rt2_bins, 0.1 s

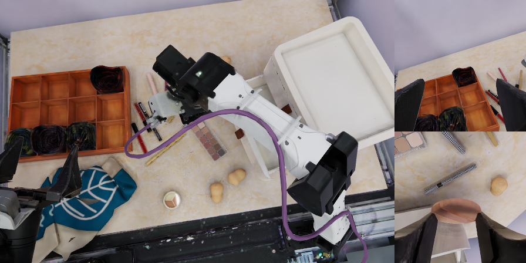R 395 -60 135, 23 0 -97, 95 19 23, 46. L 276 263 318, 94 -30 13, -29 -95 -15, 89. Camera 157 6 764, 23 -4 -97, -16 -99 0

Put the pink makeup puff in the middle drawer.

0 116 116 141 131 132 128 170 128 128 128 128 128 128 1
